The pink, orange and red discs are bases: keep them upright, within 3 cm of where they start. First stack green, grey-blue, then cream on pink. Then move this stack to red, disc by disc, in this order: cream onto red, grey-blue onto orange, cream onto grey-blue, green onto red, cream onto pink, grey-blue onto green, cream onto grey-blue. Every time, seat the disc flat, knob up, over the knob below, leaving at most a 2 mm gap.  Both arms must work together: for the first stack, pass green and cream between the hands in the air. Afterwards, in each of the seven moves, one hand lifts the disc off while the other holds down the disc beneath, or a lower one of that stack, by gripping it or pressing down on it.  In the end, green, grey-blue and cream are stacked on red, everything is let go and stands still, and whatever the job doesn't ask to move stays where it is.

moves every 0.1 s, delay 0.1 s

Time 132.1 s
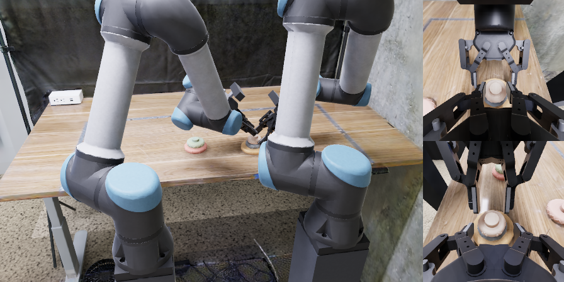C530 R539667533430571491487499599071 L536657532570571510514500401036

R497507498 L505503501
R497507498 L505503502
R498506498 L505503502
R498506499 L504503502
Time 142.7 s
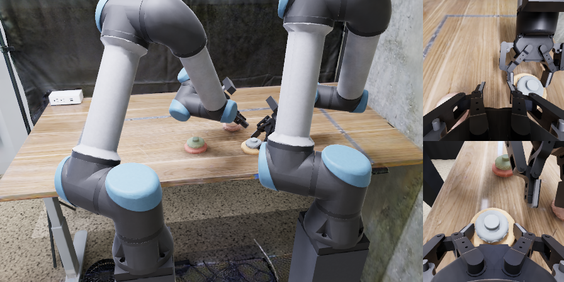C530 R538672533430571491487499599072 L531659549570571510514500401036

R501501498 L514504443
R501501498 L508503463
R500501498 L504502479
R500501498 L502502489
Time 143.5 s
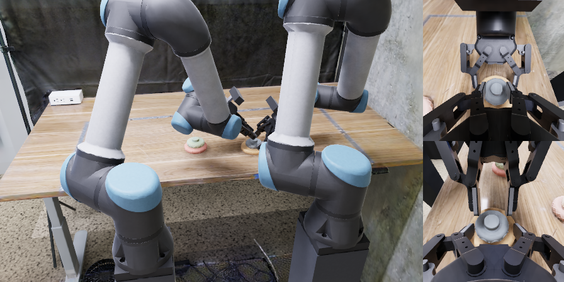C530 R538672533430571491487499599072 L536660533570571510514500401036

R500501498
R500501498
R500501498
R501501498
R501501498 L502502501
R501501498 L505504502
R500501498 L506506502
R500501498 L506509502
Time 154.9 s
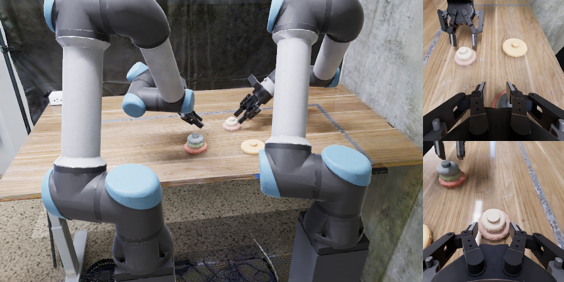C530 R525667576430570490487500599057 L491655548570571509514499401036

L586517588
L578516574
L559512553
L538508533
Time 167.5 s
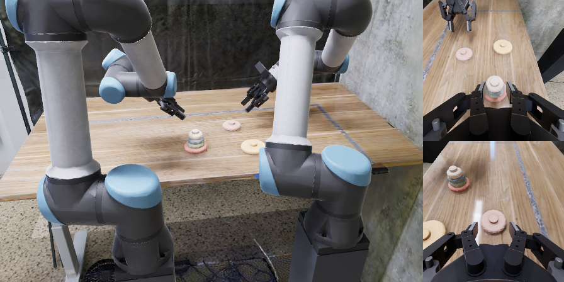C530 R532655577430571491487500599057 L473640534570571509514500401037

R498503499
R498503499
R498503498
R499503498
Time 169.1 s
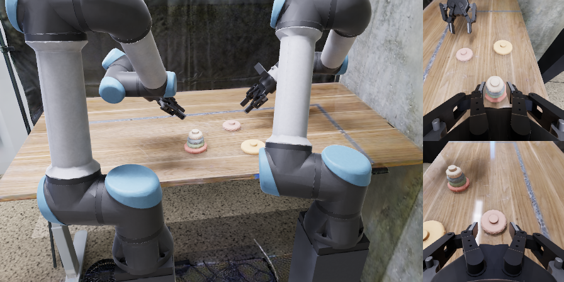C530 R531656577430570490487500599057 L473640534570571509514500401037

hold
hold
hold
hold
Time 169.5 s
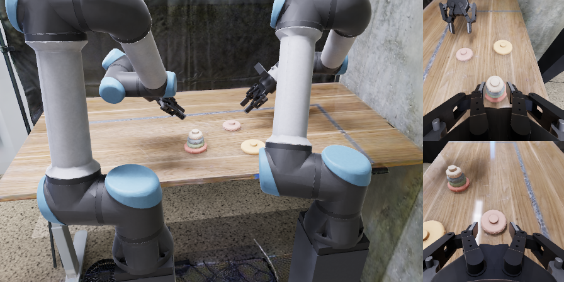C530 R531656577430570490487500599057 L473640534570571509514500401037

done
